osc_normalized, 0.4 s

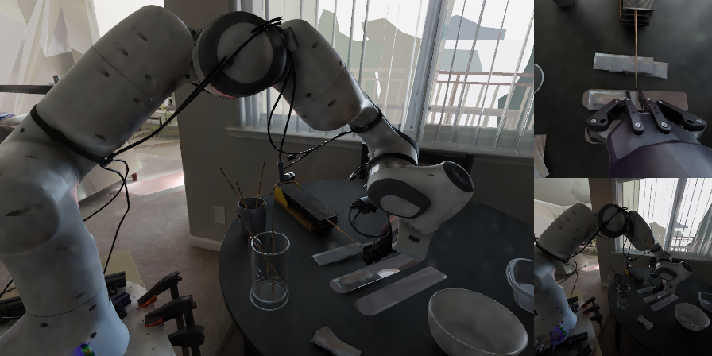R 658 -107 46, 7 48 -88, 99 -14 1, 24. Camera 52 -504 562, 51 76 -39, 83 -56 1

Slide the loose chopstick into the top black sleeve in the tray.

[-0.002, 0.002, 0.001, 0.005, 0.003, -0.004, 0.47]
